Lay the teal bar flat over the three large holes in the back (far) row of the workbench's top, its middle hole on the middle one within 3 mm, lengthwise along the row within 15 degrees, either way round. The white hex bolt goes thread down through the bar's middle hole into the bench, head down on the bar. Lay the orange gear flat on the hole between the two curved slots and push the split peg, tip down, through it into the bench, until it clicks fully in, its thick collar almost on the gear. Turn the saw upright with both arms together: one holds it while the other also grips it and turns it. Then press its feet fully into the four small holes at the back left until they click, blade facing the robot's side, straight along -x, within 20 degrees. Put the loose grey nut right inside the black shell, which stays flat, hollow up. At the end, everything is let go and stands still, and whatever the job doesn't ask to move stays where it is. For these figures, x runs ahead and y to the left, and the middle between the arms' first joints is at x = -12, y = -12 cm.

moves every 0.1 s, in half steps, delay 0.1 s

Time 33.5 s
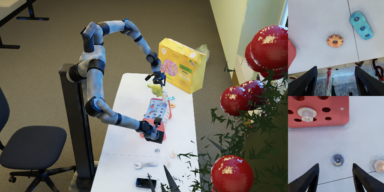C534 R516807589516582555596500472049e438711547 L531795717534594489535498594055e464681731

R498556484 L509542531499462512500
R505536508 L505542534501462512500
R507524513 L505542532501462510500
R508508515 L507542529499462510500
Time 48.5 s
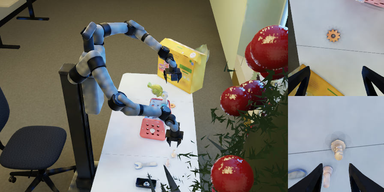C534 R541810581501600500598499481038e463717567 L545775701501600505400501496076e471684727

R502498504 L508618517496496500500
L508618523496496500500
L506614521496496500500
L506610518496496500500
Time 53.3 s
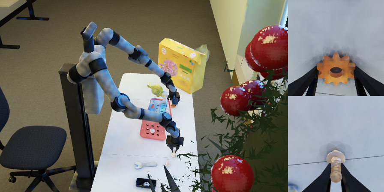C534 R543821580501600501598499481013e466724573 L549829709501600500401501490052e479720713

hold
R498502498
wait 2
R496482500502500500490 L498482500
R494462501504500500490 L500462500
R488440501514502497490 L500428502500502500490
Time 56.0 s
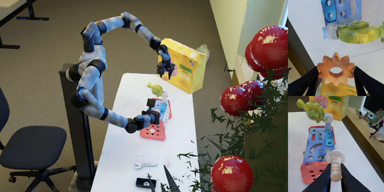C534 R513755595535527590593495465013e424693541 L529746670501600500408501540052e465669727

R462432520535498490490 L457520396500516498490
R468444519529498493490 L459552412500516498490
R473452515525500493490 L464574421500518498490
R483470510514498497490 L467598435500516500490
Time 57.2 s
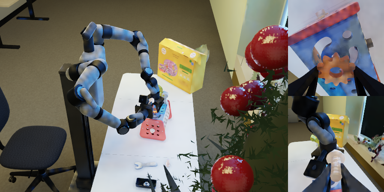C534 R506742599537500593593498463013e420690541 L513784634501600499422501563052e483692707

L506506501
L504502500
L504502500
L504502498
L504500498
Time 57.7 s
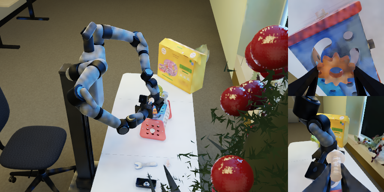C534 R506741599537500593593498463013e420690541 L513785634501600499422501562052e483693707

hold
hold
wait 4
L498502498
L494504497
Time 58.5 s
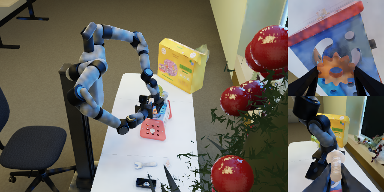C534 R505742599536500593593498464013e420690541 L513785634502600500422502562052e483693706

L489506495498500502490
L492506497
L494506497
L494508497
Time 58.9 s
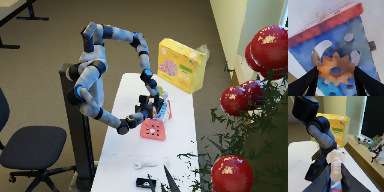C534 R505742599536500593593498464013e420690541 L513786634502600499421502562052e483694706

L494510497
L494512497
L496508498
L498508498
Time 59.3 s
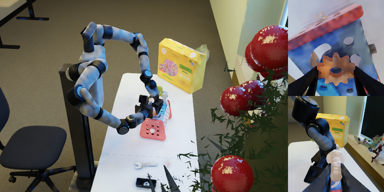C534 R505742599536500593593498464013e420690541 L512788633501600499422502562052e483695706

L500508500
L500510502
L500508502
L504504502
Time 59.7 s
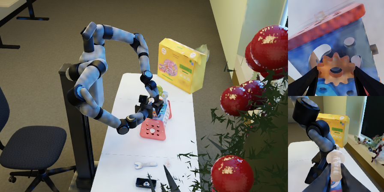C534 R505742599536500593593498464013e420690541 L513789634502600499421502562052e483696706

L502502500498502502514
L498500498498502502513
L496500498498502502512
hold
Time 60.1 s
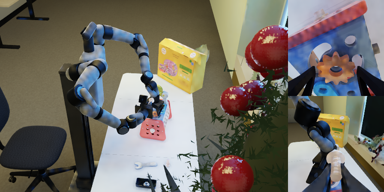C534 R505742599536500593593498464013e420690541 L513790634501600499421502562062e483696706

L498500496
L496500496
hold
hold
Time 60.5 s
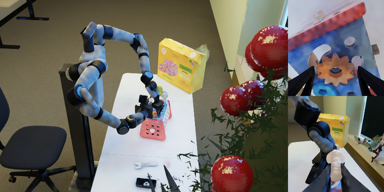C534 R505742599536500593593498464013e420690541 L513790634501600499422502562063e483696706

hold
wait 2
L500488500
L498476498
L500462496496500500500
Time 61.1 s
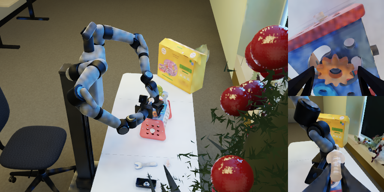C534 R505742599536500593593498464013e420690541 L512789633501600498422502563063e483696706

L502452500494498505500
L505452506487496509500
L505454510479494512500
L505458514474492517500
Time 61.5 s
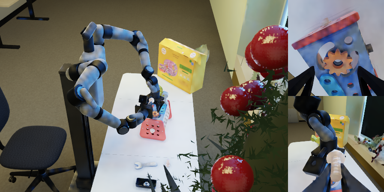C534 R505742599536500593593498464013e420690541 L512780632497599490422504562063e482692711

L505462514470492519500
L503466514468492521495
L501466512468492521495
L503464512468492519495
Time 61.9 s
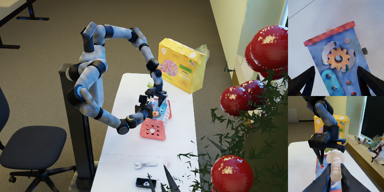C534 R505742599536500593593498464013e420690541 L513772633485594469419506558060e477692721

L503464510468492521500
L503464510468492521500
L505464510470492521500
L503466514470492521500
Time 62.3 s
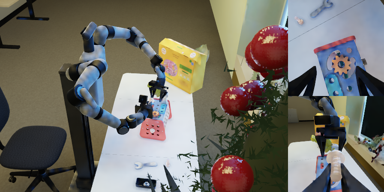C534 R505742599536500593593498464013e420690541 L514763633475581446415509553057e473694728

L503466512468494521500
L503466512468494521494
L505466512470492521494
L505464512470494521495
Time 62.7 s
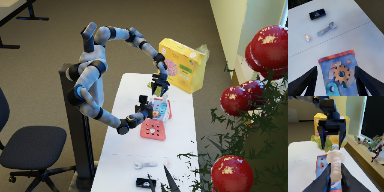C534 R505741599536500593593498464013e420690541 L515755635468562429412509547053e470698733

L505464512468494521500
R511500525 L510470517468494521500
R519498548 L512474519468494523500
R532496579 L519480524468494521500
